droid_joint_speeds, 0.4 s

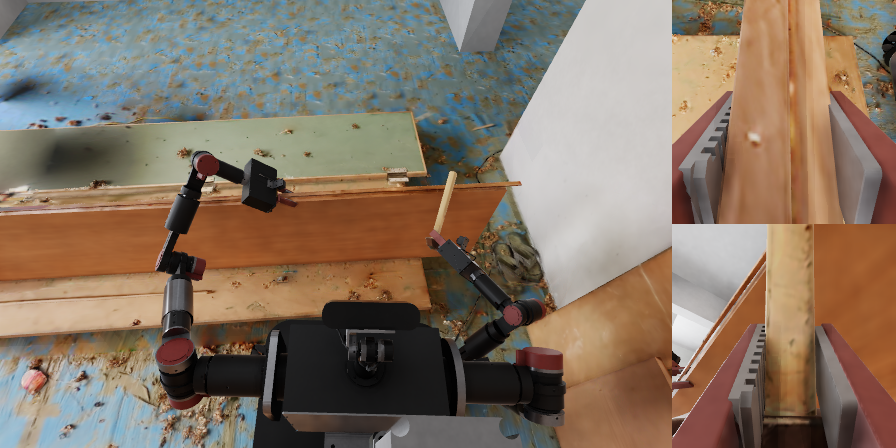R joints 118 -100 -66 -138 38 101 28, 406 -222 425, 86 47 -21, 12 -59 -80, 16. L joints -154 -71 121 -75 -85 91 44, 539 201 407, 7 -76 -64, -100 -9 1, 27. Camera -170 48 1347, 55 1 -83, 3 -100 0

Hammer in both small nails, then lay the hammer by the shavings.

[-0.84, 0.59, 0.01, -0.26, 0.58, -0.25, -0.89, 1.00, 0.00, 0.00, 0.00, 0.00, 0.00, 0.00, 0.00, 1.00]
